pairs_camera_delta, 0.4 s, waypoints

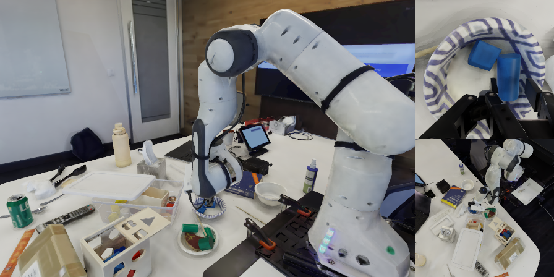R 6 272 990, -4 77 63, -1 -63 77, 38. Camera 635, 3 -94 -33

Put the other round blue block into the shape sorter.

position x=-1 y=+20 z=+17 rotation rx=+0.2 ry=-1.3 rz=-1.2 grip=+1
